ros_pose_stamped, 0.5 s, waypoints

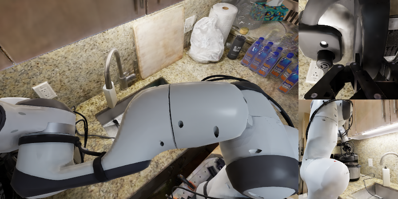R 531 428 351, 45 7 -89, -22 98 -3, 28. Camera 102 296 889, 44 -40 -80, -67 -74 0
pose: {position: {x: 0.5310, y: 0.4283, z: 0.3510}, orientation: {x: -0.111, y: 0.965, z: 0.011, w: 0.236}}
gripper: {position: 0.0279}

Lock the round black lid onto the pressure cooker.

pose: {position: {x: 0.5554, y: 0.4820, z: 0.3204}, orientation: {x: -0.113, y: 0.969, z: 0.027, w: 0.217}}
gripper: {position: 0.0006}
